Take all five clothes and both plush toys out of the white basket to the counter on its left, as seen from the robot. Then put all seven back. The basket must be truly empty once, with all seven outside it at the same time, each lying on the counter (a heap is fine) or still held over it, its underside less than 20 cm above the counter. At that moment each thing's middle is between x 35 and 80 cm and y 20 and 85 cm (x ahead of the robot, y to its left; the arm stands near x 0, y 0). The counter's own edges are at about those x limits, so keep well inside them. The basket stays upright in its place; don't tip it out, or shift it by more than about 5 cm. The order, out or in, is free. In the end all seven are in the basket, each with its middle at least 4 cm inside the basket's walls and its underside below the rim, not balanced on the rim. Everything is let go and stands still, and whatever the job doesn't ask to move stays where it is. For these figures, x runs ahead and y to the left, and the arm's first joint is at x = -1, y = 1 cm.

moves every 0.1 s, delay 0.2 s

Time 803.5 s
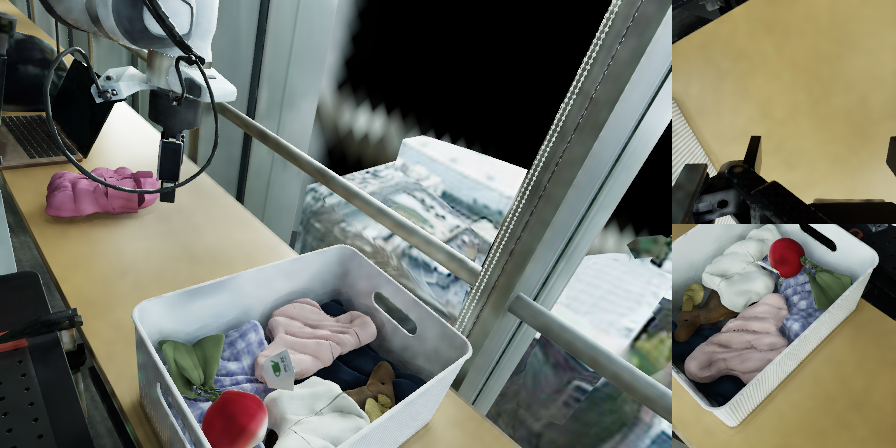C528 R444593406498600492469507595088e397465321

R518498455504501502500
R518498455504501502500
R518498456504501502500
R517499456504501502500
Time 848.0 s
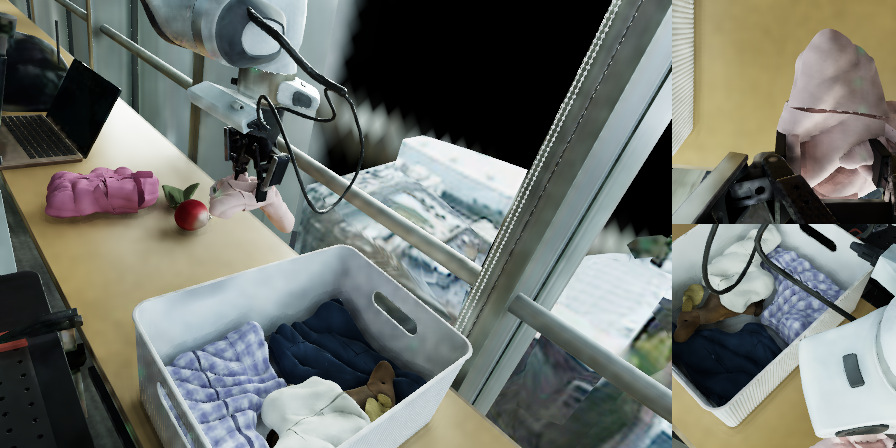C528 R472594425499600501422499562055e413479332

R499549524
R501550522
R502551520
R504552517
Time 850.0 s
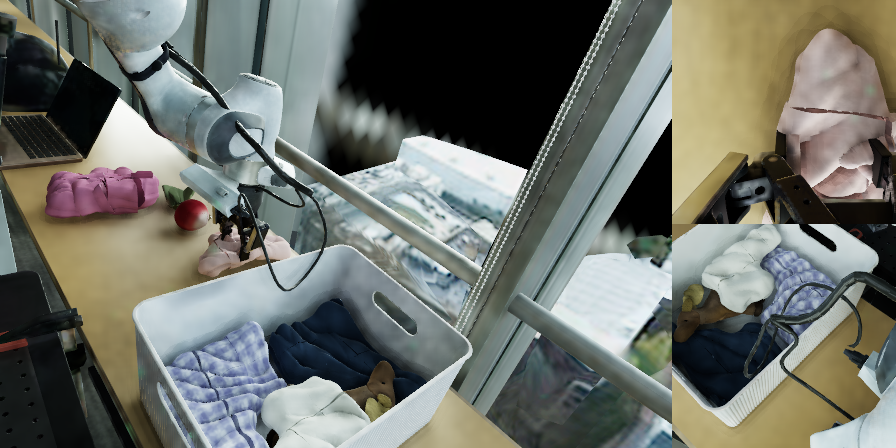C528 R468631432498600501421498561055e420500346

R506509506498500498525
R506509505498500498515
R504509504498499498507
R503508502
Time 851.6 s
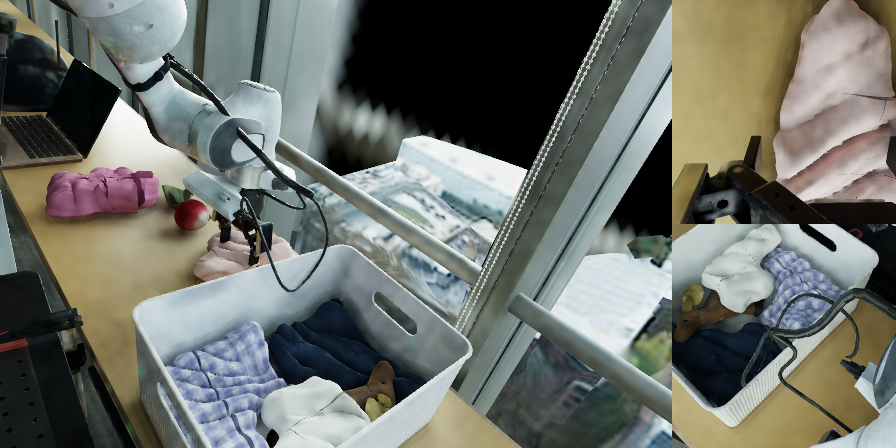C528 R470634434501600500421501561088e419503348

R499498499
R499498499
hold
hold
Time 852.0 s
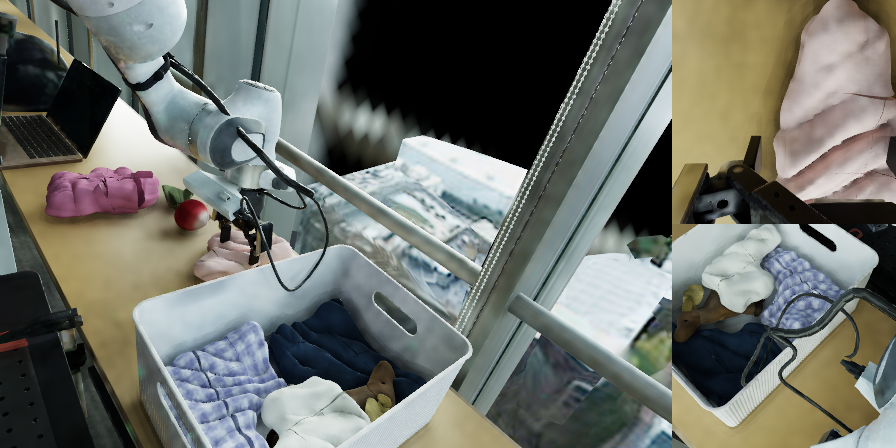C528 R470634434501600500421501561088e419503348

R498500499
R498501499
R498501499
R498501499
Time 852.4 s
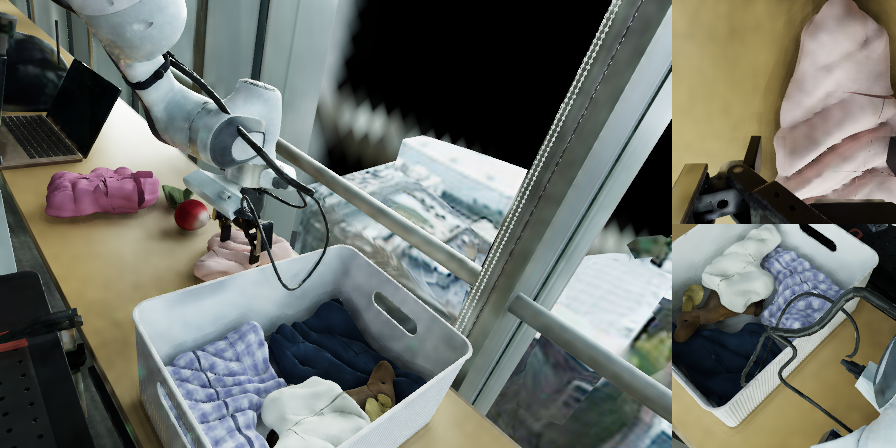C528 R470633434501600500421501561088e419503348

hold
hold
hold
hold
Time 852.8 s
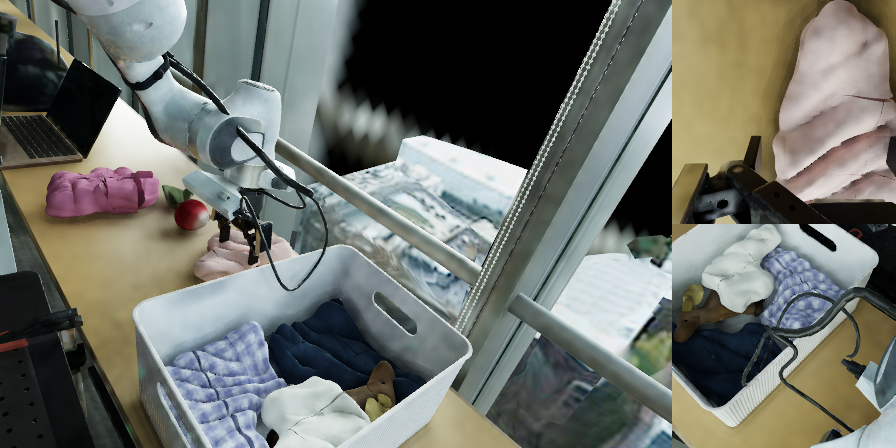C528 R470634434501600500421501561088e419503348

hold
hold
hold
hold
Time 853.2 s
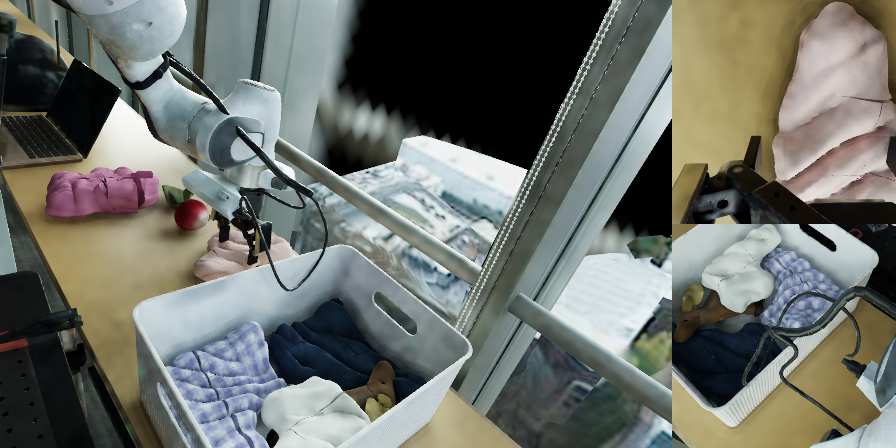C528 R470633433500600500421500561088e419503348

hold
hold
R503477496
R504454491
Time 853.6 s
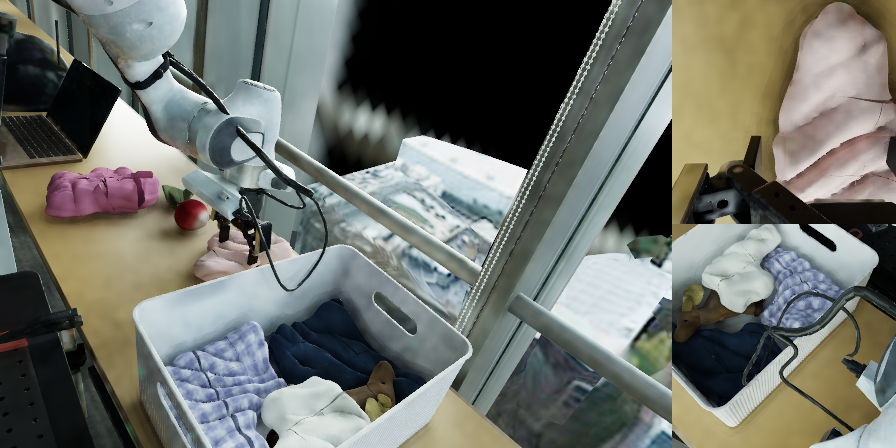C528 R470633433500600500421500561088e419502347

R507436481500501500500
R507426471
R507427461499501502500
R507431455499501502500
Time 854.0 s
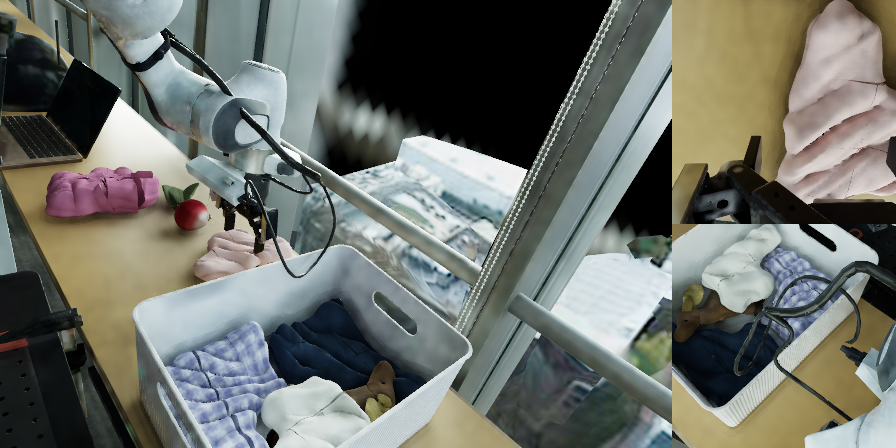C528 R473620432502600501421501562088e418494343

R506443453499502502500
R504453454499502503500
R504466455500502503500
R504476457500502503500
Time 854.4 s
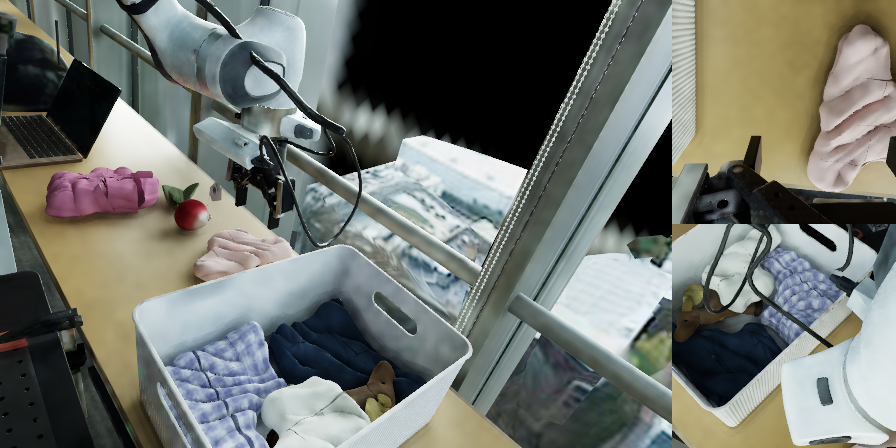C528 R479600419503600500422502563088e415481333

R506484457500502503500
R507489457501502503500
R509493457501502503500
R511495458502502502500
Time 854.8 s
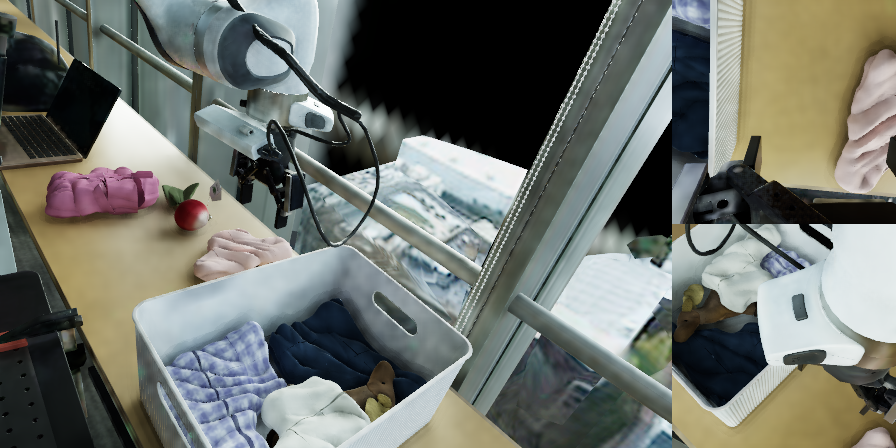C528 R483594406503600499423503564088e413474325

R512496459502503502500
R513497461503503501500
R514498462503503501500
R515498462503503501500
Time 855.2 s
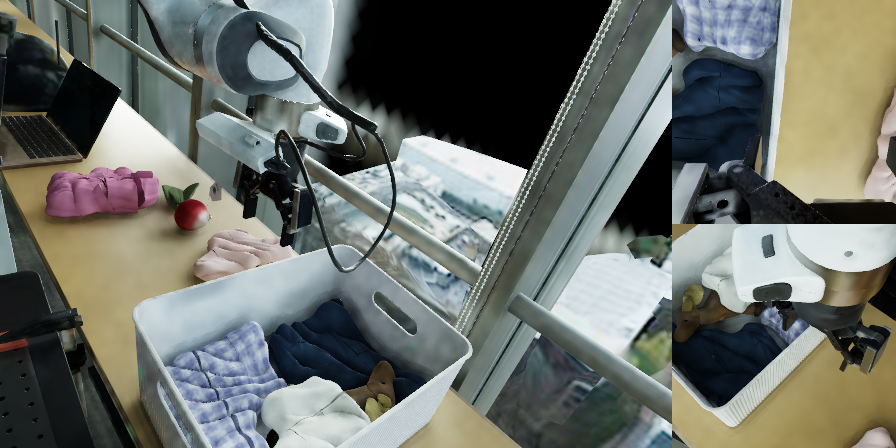C528 R487593392501600497425503566088e413470319

R515498462504503501500
R516498463504502500500
R516498463504502500500
R516498463503503500500
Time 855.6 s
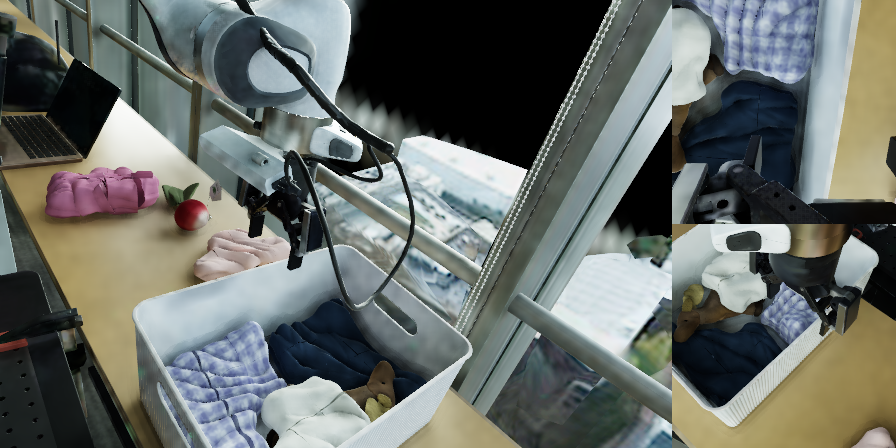C528 R492593379501600497426502567088e413468315

R516498463503503500500
R517499464504503500500
R518500464504503500500
R518501464504503500500
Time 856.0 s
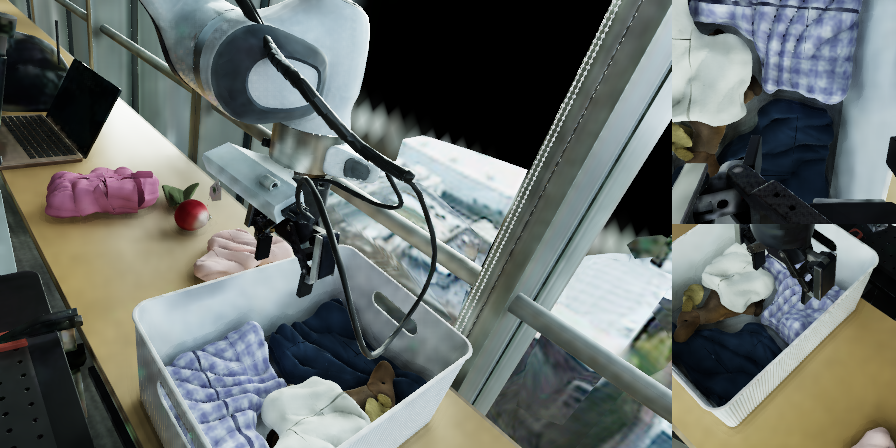C528 R497594366501600497427503569088e413467310

R518503466504502500500
R516504471504502500500
R514504478504502499500
R511502488503502499500
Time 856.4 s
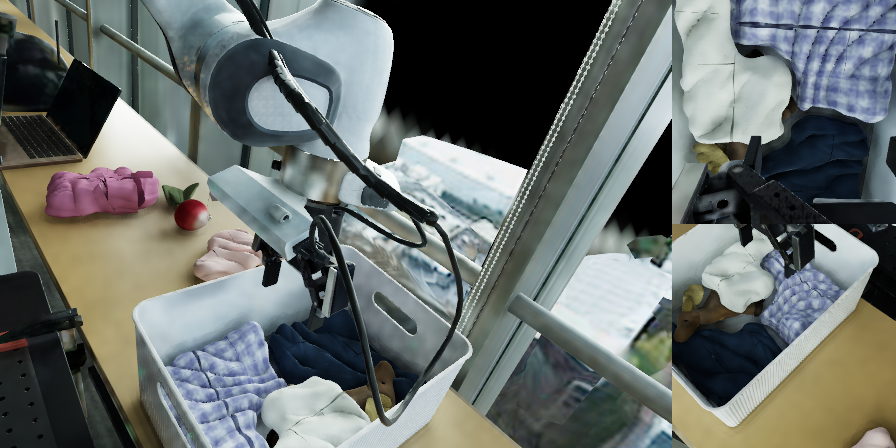C528 R502595354500600498429502570088e414466307

R509503493503502499500
R509503495503501499500
R510504494503501499500
R510504494503501499500
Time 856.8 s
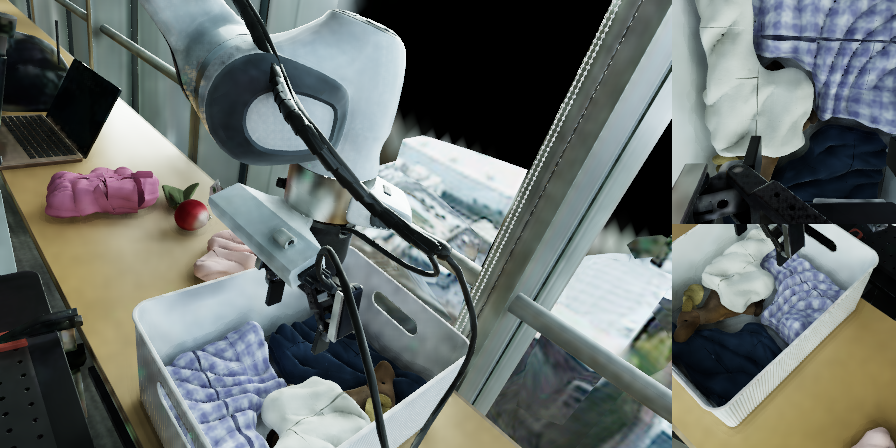C528 R504596349500600498429502571088e415466306

R511504494503502499500
R511505495503502499500
R511505496503501499500
R511506497503501499500
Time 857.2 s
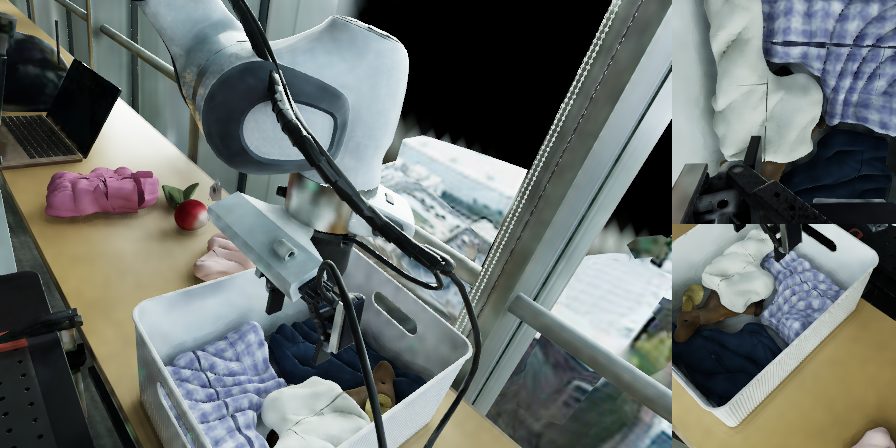C528 R505597346500600497430502571088e415466305

R510505499503501500500
R510504502503501500500
R510504503503501499500
R509503504503501499500
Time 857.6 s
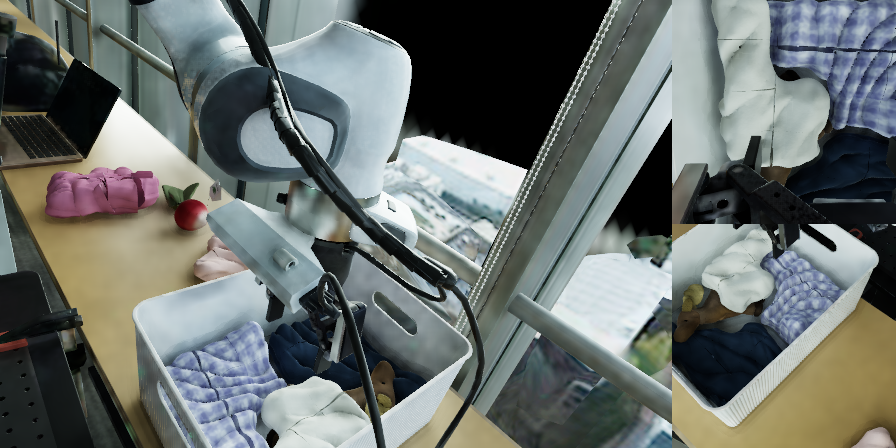C528 R505597344500600498430502571088e415466305

R509503504503501499500
R509503504503501500500
R509503503
R508503503
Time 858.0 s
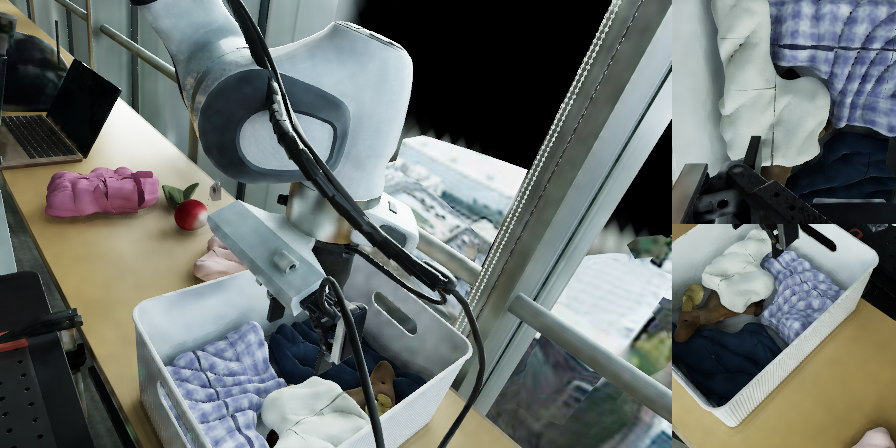C528 R506598344500600499430501571088e415466305

R507501504
R505500504
R502499503
R500499502
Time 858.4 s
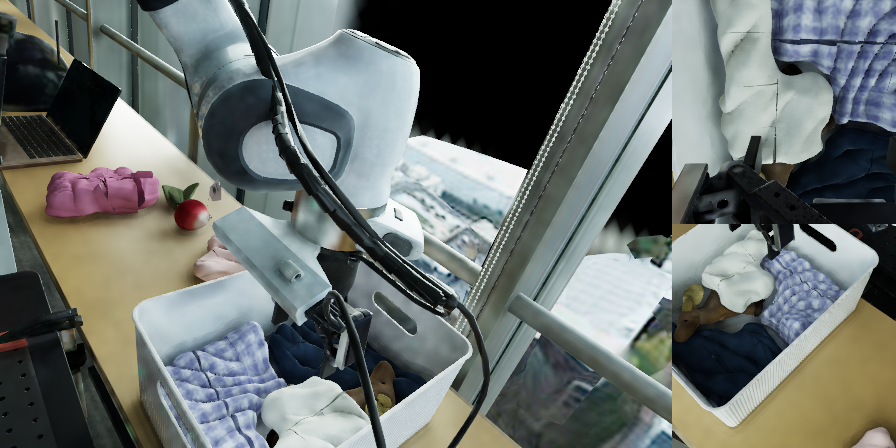C528 R508598344500600501430500572088e416467305

hold
hold
R498500499
R498500499
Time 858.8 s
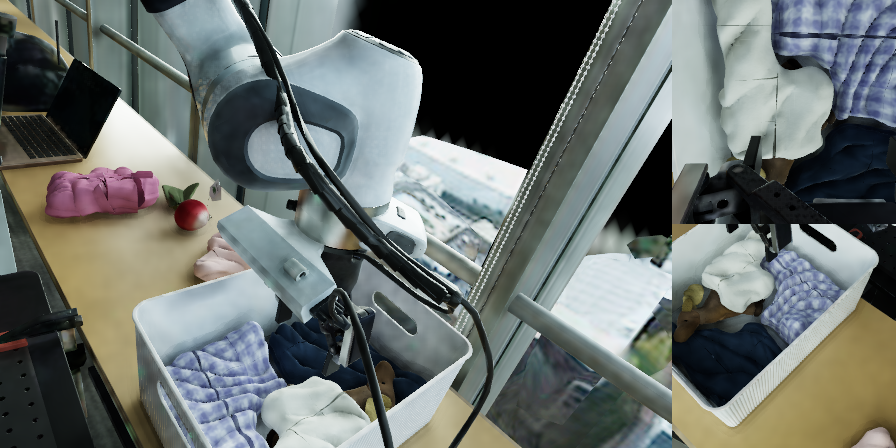C528 R508598345501600501430500571088e417467306

R498500499
R498500499
R498500499
R498500499
R498500499
R498500499
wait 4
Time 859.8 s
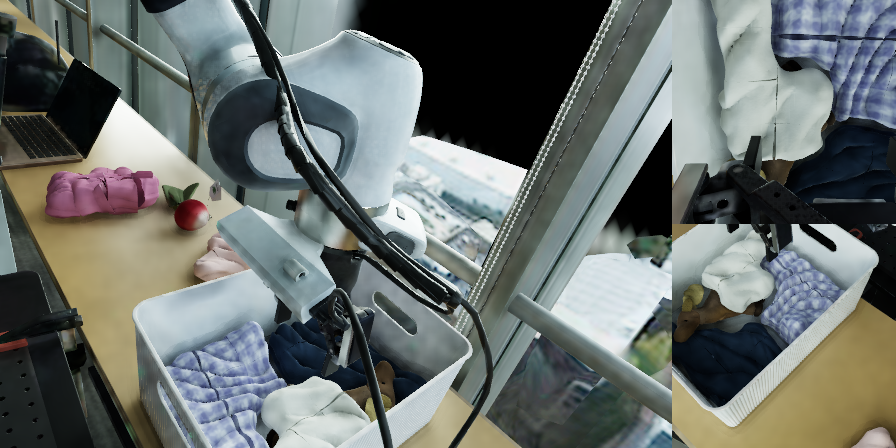C528 R508599345500600500430500572088e418468306

R501511499500501500500
R502523497
R502534496500502500500
R505542496500503499500
R507545498
R507542499
R507531501
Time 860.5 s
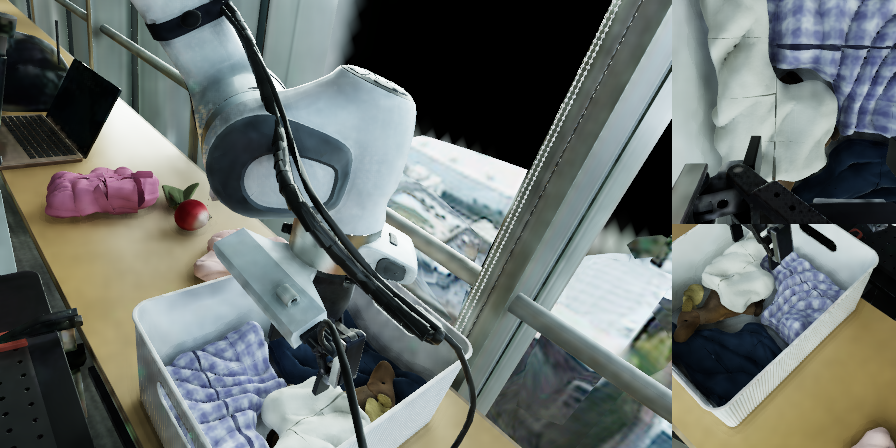C528 R507609343498600499432499573088e421471308

R508525502
R508521503501500497500
R509519504501500497500
R508517504502500497500
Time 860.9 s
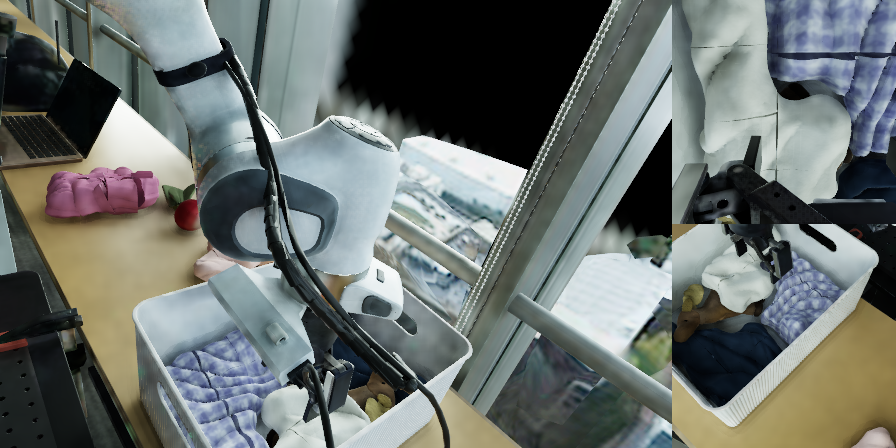C528 R506617342498600499432500573088e425475311

R508515504502500497500
R508514505
R508513505
R508513505
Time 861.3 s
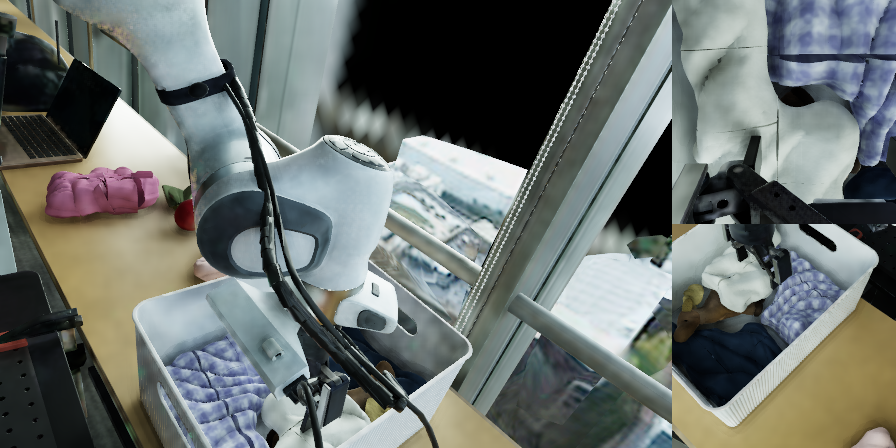C528 R507622342498600498432500574088e427477312

R507510505
R507510505
R506509505
R507508505502500498460
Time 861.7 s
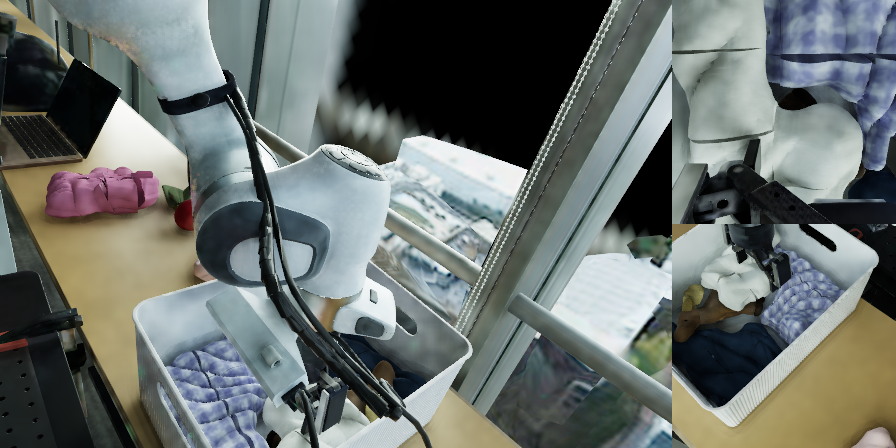C528 R507624342498600498433500574088e428478313

R506506506502500498460
R507505506502499498460
R507504506502499498460
R507503506502499498460
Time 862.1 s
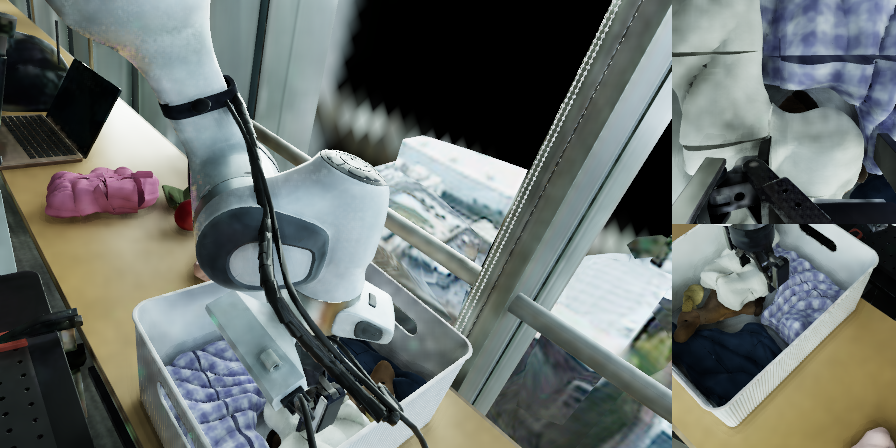C528 R507625342498600498433500574065e429479313

R505503504502500498460
R504502502501500499460
R503502501501500499460
R503501500
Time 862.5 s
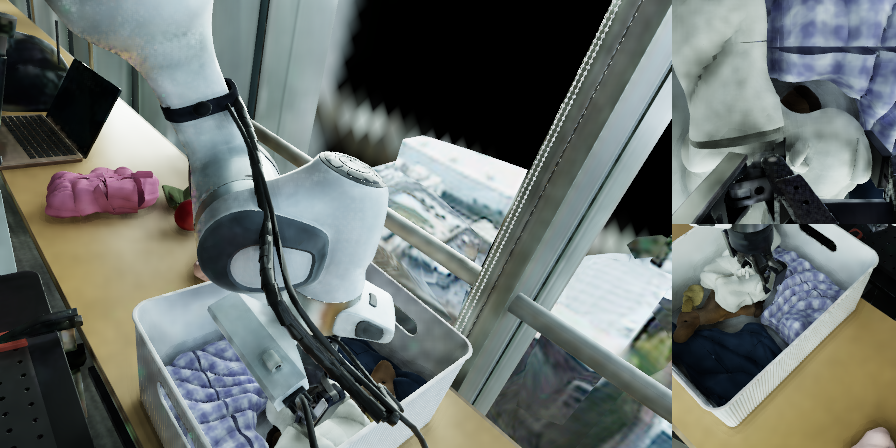C528 R508625343500600499433500574056e430479313

R502500500
hold
hold
hold
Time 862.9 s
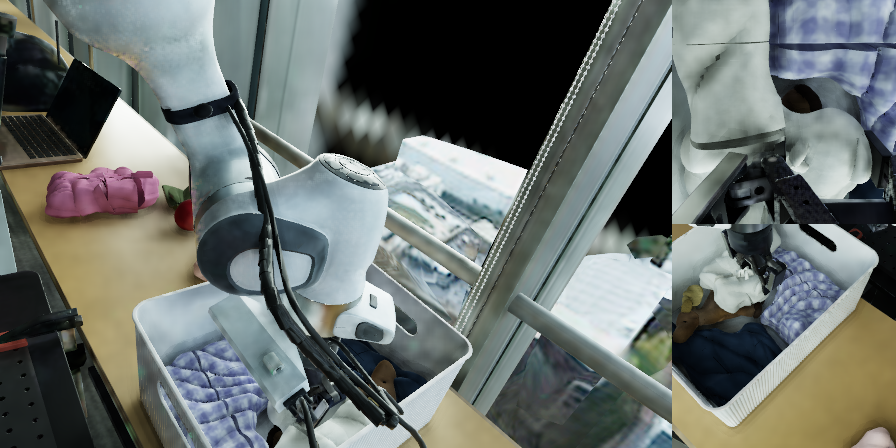C528 R508625344500600500432500574056e430479313

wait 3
R500478499
R500457499
R499435499
R496420497
R490413495498500503490
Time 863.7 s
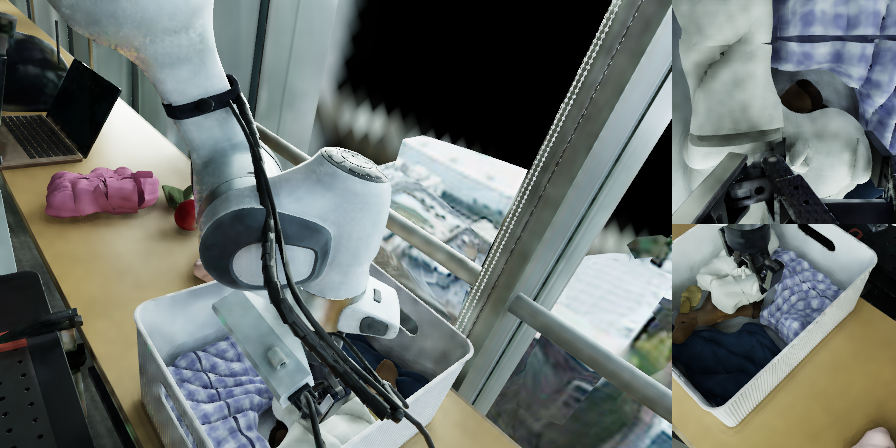C528 R511620345502600501433500574056e427477311

R486413493498499503490
R484416493497499503490
R483418492496499502490
R482420493496499502490
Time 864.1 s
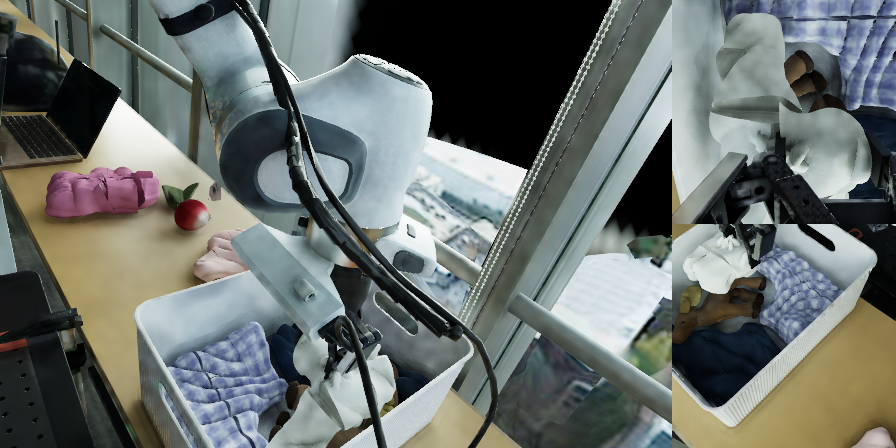C528 R512596346502600504433499574056e418468306

R481421494496499502490
R473430501495499503490
R467439506495498502490
R470460505495499502490
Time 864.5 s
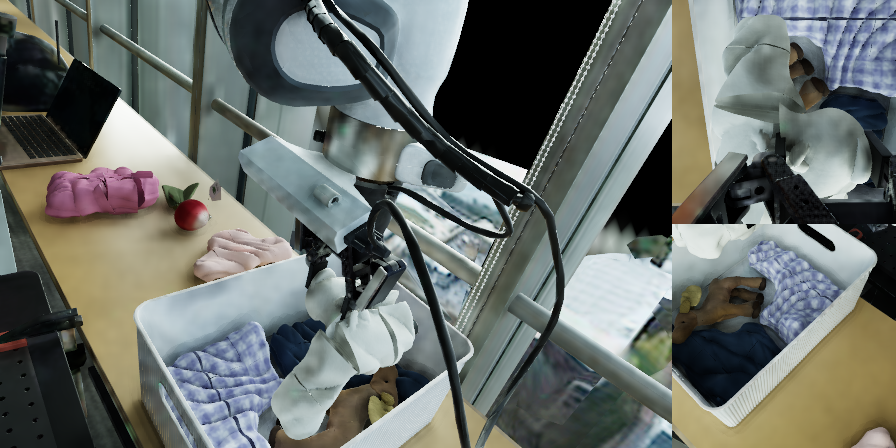C528 R511574347502600504431498572056e409462301

R475477500495501502490
R481490494495502502490
R485497490495502502490
R486498489495502502490
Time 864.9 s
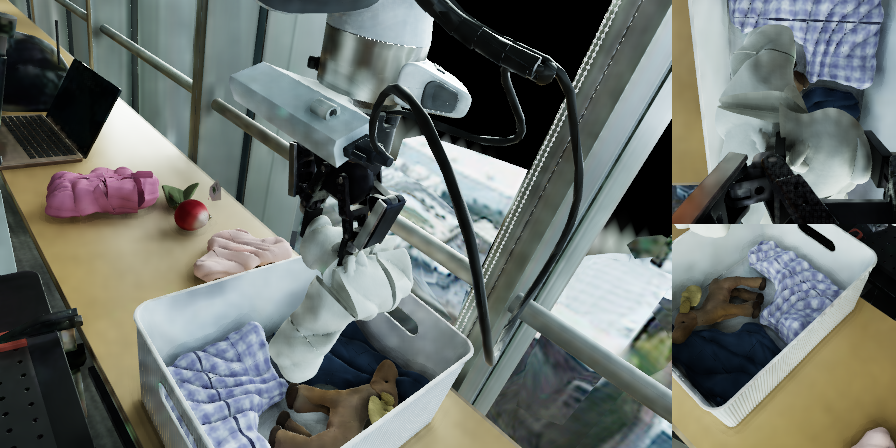C528 R507565350502600505429498571056e403460299

R486498489495502502490
R487497492496502502490
R490496495497501501490
R493496497
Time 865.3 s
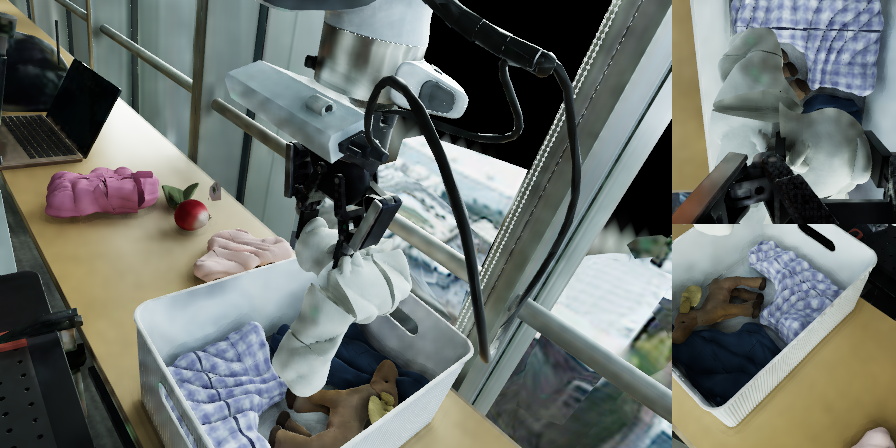C528 R505565348500600501430499572056e403459298

R496497498
hold
hold
R501501500
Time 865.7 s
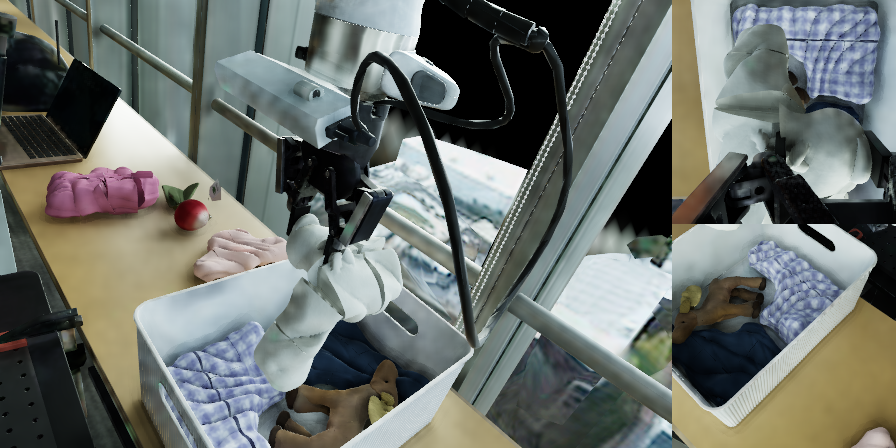C528 R503564348500600500430500572056e401459298

R502501501
R502501501
R502501501
R502501501
R502501501
R502501501
R502501501
R502501501
R502501501
R502501501
R502501501
R502501501
R502500501
R502500501
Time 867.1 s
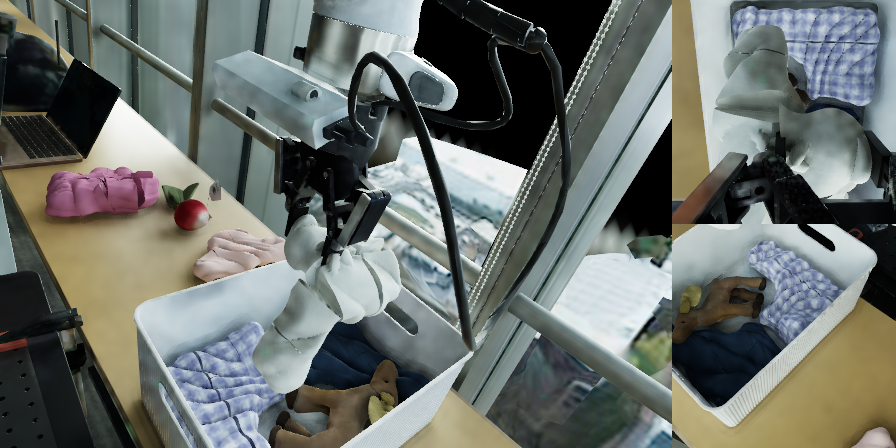C528 R503564347500600499431500572056e401459298

R502499501
R502499501
R491497511501498500490
R480495520501496500490
R469495528501495500490
R461494532501495500490
R455494530500495500490
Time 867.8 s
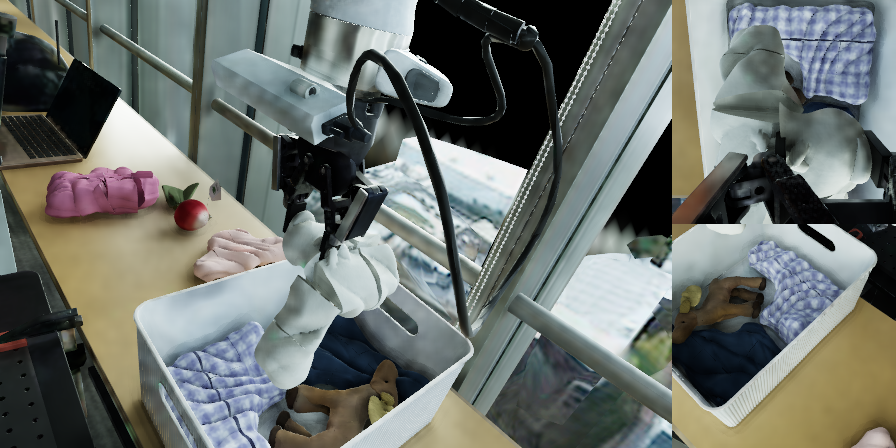C528 R501564352500600500428500569056e400459298

R452495528500496500490
R452496525500496500490
R452497523500496500490
R453497522500497500490
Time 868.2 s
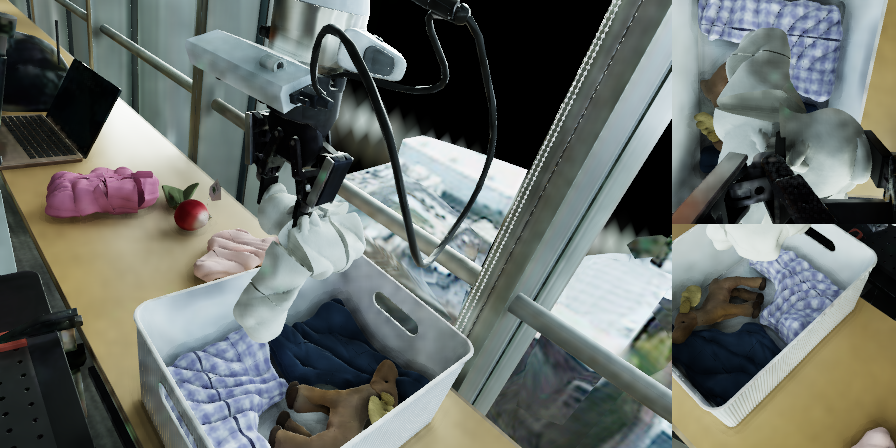C528 R490563363500600500423500564056e397458299

R454498523500497499490
R454498523500497499490
R454498524500496499490
R455499523500496499490
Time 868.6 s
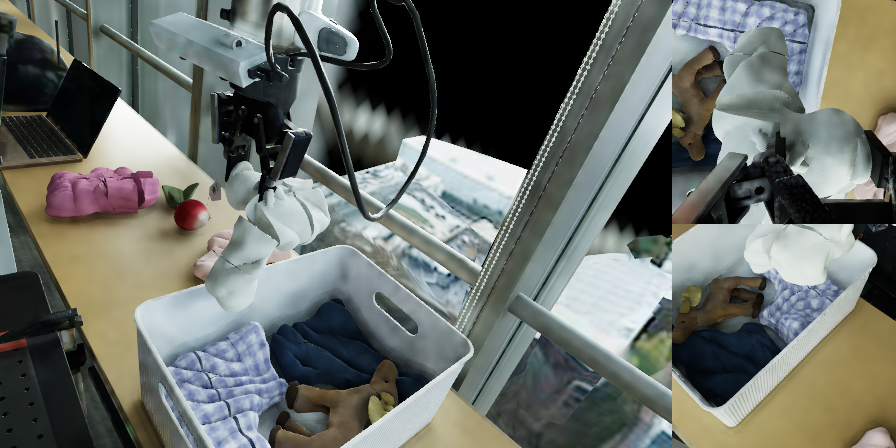C528 R478563372499600500420499560056e393457298

R456499523500496499490
R457500523500497499490
R457500523501497499490
R457501524501497499490
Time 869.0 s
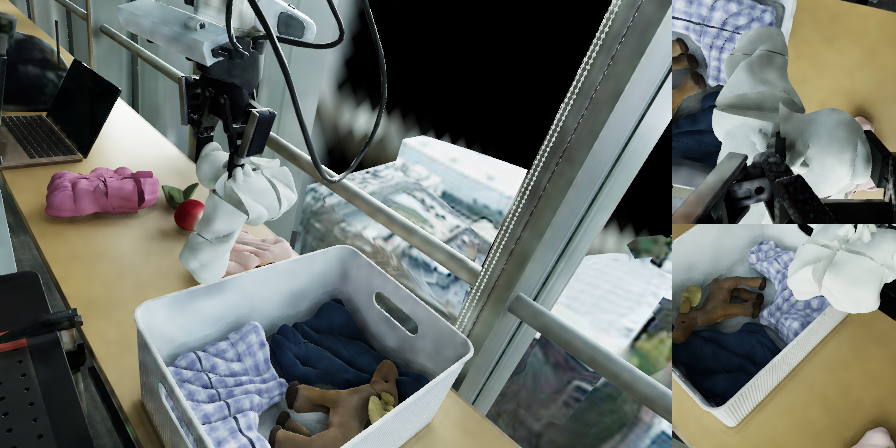C528 R466562382499600499416500554056e390456298

R458502524501497499490
R458504524501497499490
R459507525501497499490
R460511524501497499490
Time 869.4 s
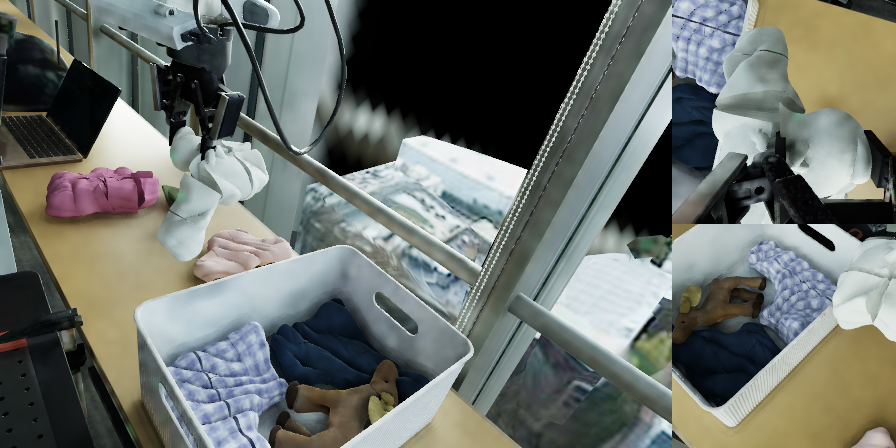C528 R454563390500600499413500549056e388456300

R462516525501497499490
R464521525501497500490
R465525525501497500490
R467527524501497500490
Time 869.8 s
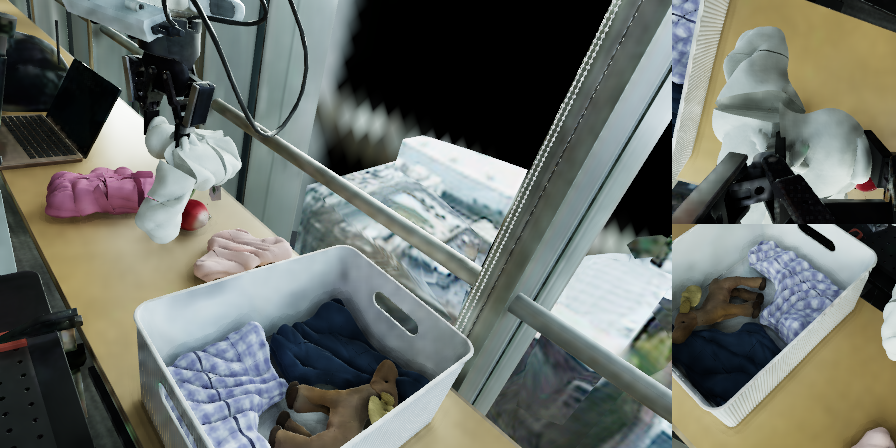C528 R442565399500600500410500544056e387457302

R467528524501497500490
R468529524500497499490
R468528524500498499490
R468528525500498499490
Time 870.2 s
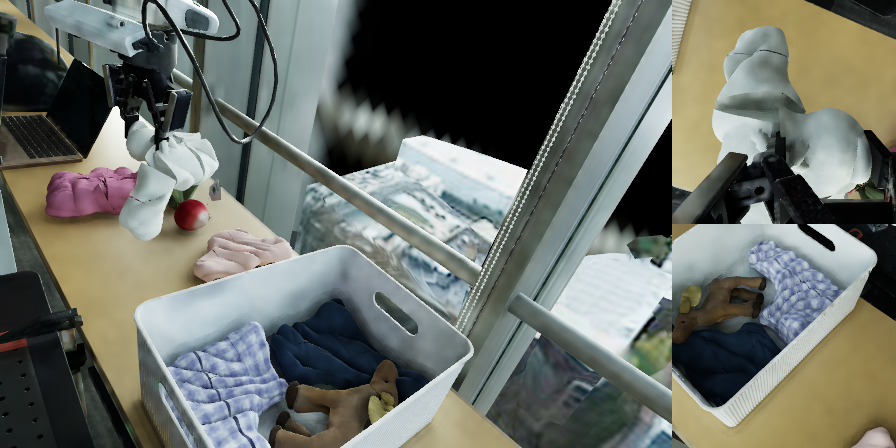C528 R432573407499600500408499539056e388458307

R469527526500497499490
R470526527500497499490
R470526528501497500490
R470526530501497500490
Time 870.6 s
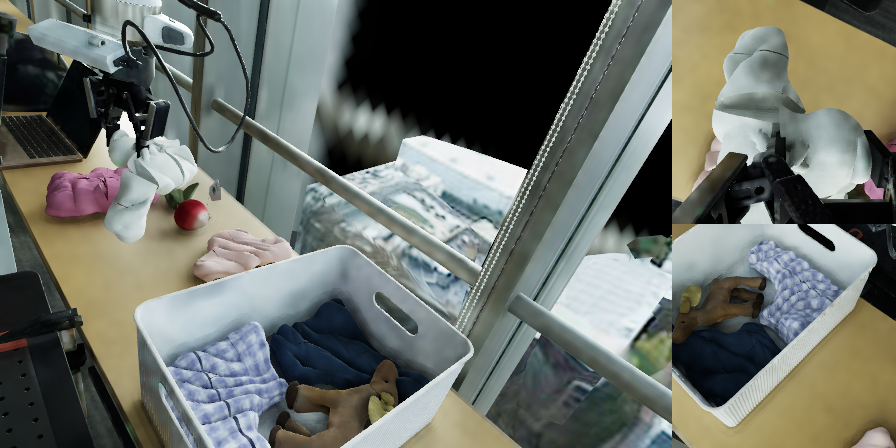C528 R422581413500600500406500535056e390460313

R470526530501497500490
R470526530500497500490
R470526530500497500490
R470526531500498500490
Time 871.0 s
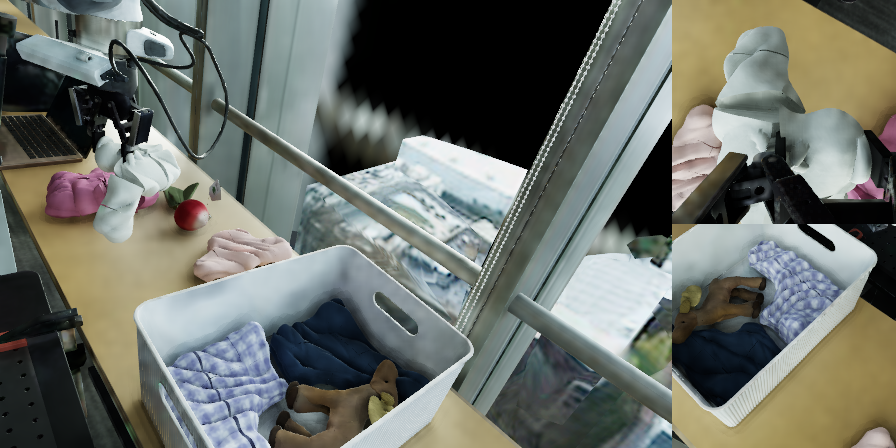C528 R412588421500600500405500530056e392463320

R470526531501498500490
R470527531501497500490
R470528531
R471531530501498500490
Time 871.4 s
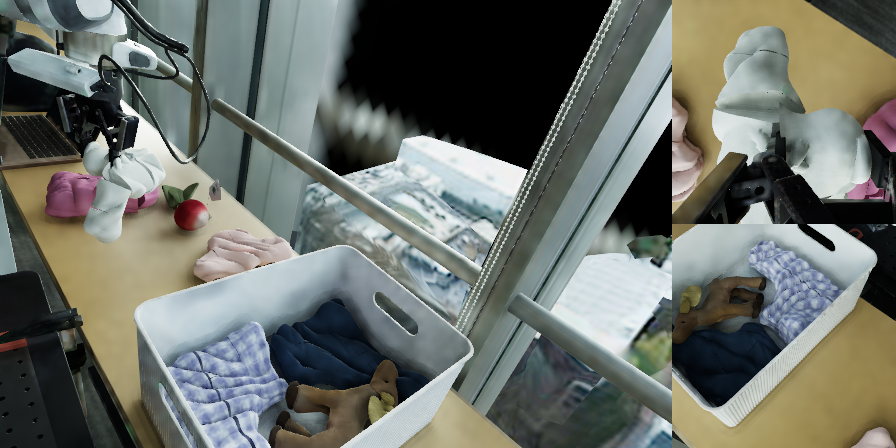C528 R403596429500600500403500525056e393468328

R472533529501498500490
R477538525501498500490
R482541521
R488545516
